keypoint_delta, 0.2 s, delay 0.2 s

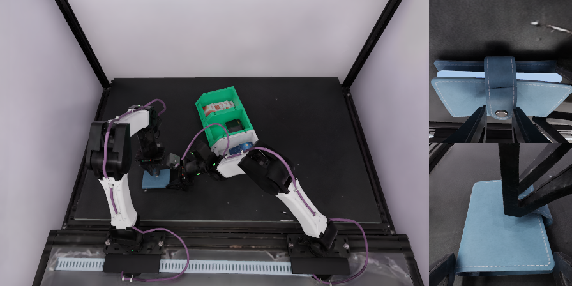R -193 952 417, -89 43 -12, -7 14 99, 75. L -247 926 428, 5 89 -45, 100 -1 8, 19. Camera 970, -2 86 51, 100 2 0

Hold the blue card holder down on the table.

R499504498502505506505506497 L499499504537495500476499493
